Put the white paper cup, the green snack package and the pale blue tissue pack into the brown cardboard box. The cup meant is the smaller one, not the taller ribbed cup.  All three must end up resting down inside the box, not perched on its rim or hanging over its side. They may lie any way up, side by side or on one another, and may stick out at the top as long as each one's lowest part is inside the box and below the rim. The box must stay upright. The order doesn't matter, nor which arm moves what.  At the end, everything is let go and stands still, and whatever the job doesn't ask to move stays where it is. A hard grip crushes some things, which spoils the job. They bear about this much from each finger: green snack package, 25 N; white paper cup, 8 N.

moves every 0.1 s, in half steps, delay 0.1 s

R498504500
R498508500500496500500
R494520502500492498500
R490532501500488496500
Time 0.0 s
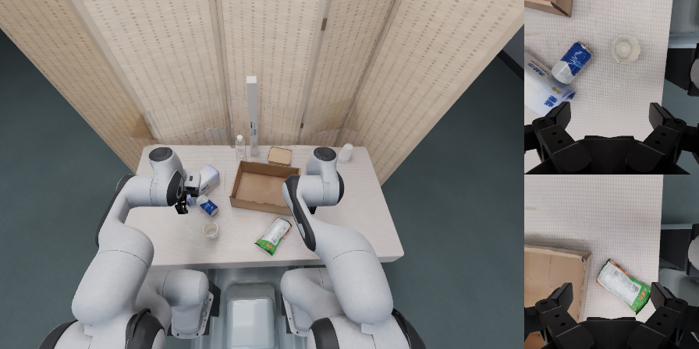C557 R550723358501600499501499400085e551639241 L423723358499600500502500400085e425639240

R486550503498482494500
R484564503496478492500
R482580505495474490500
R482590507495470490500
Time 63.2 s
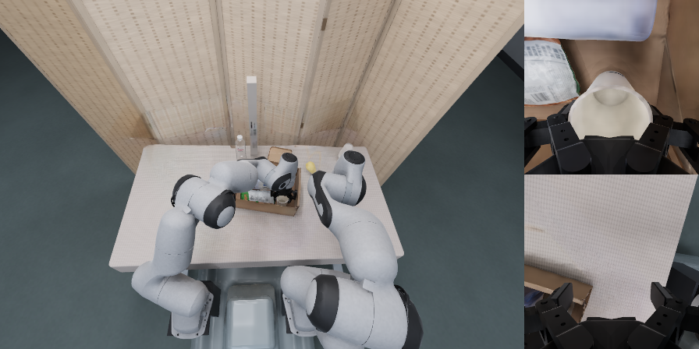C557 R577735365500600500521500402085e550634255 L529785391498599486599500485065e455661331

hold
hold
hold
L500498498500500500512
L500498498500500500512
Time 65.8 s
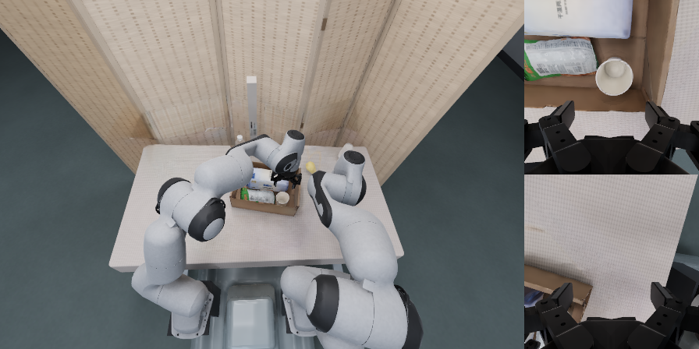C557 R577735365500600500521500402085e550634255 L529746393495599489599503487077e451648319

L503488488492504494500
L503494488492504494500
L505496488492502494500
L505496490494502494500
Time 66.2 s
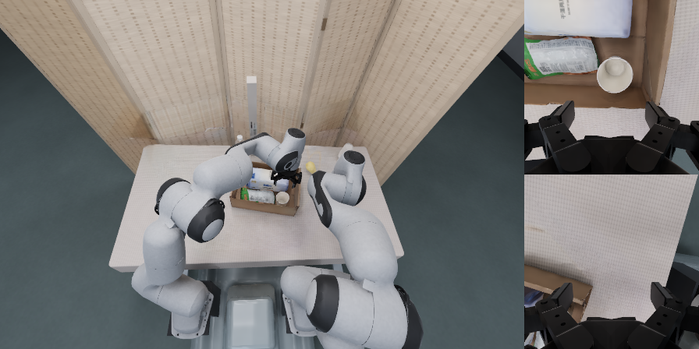C557 R577735365500600500521500402085e550634255 L528745392495599489599504486077e450647318

L505496490494502494500
L502496494496502494500
L500496496
L498498498
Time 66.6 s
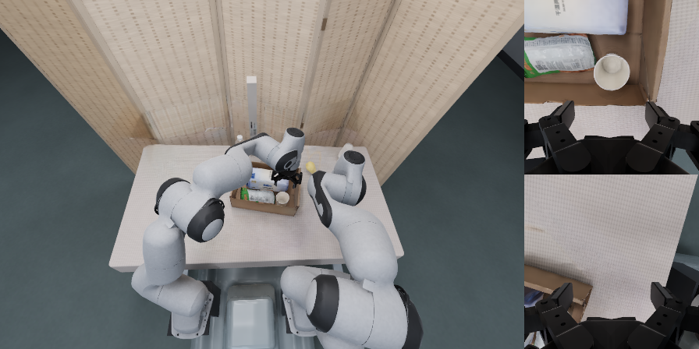C557 R577735365500600500521500402085e550634255 L529745392497599486599501486077e450647318

hold
hold
L500500496
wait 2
L496502498
L496502498
L498502498
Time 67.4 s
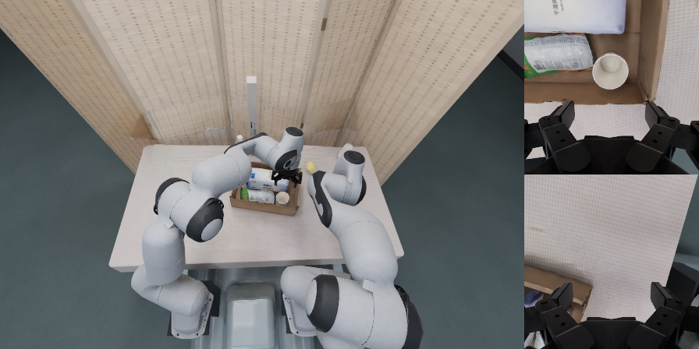C557 R577735365500600500521500402085e550634255 L529744391498599486599500485077e450647318

hold
hold
hold
hold
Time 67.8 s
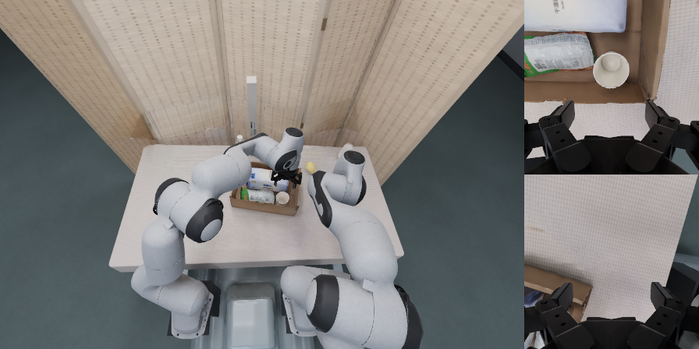C557 R577735365500600500521500402085e550634255 L529744391498599486599500485077e449647318

hold
hold
hold
hold
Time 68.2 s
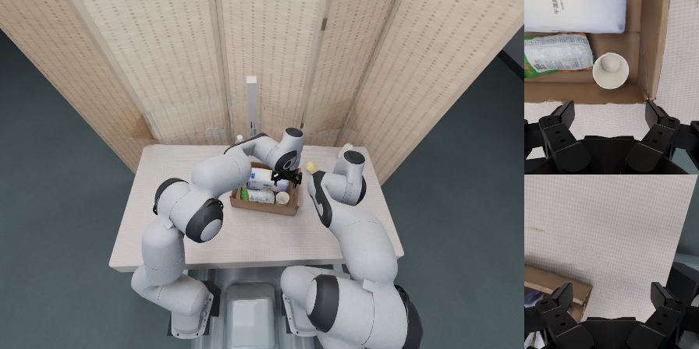C557 R577735365500600500521500402085e550634255 L529744391498599486599500485077e449647318

hold
hold
hold
hold
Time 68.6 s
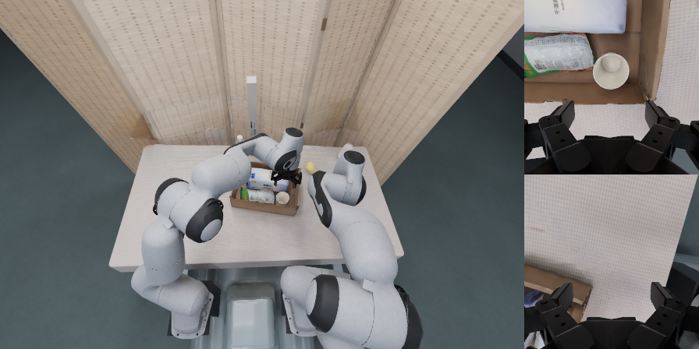C557 R577735365500600500521500402085e550634255 L529744391498599486599500485077e449647318

hold
hold
hold
hold
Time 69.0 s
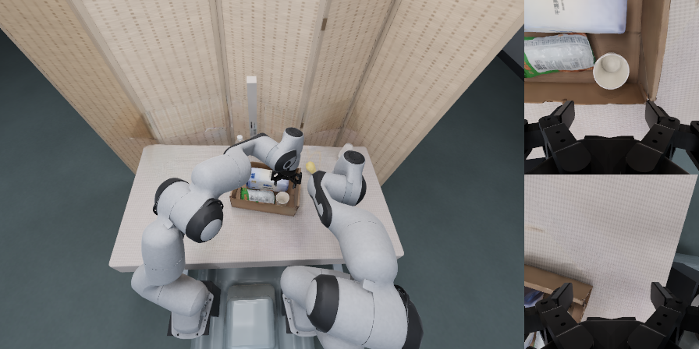C557 R577735365500600500521500402085e550634255 L529744391498599486599500485077e449647318

done
